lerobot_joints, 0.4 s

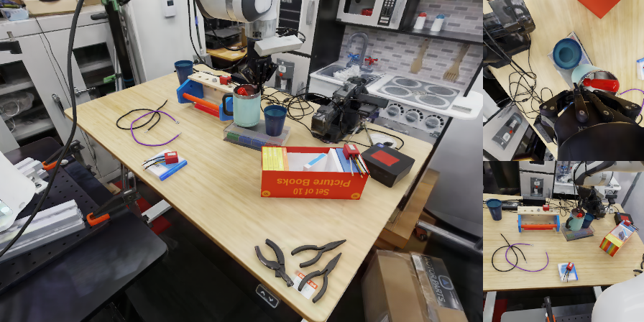R joints -26 51 24 -86 -25 132 -65, 705 -78 161, 0 1 -100, -94 34 1, 6. Camera 55 -589 533, 58 52 -63, 66 -75 -1
{"j1.pos": -25.9, "j2.pos": 50.6, "j3.pos": 24.2, "j4.pos": -86.0, "j5.pos": -24.8, "j6.pos": 131.6, "j7.pos": -64.7, "grip.pos": 6}

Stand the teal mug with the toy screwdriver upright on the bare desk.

{"j1.pos": -34.8, "j2.pos": 36.9, "j3.pos": 25.1, "j4.pos": -111.2, "j5.pos": -25.1, "j6.pos": 143.5, "j7.pos": -65.4, "grip.pos": 0}
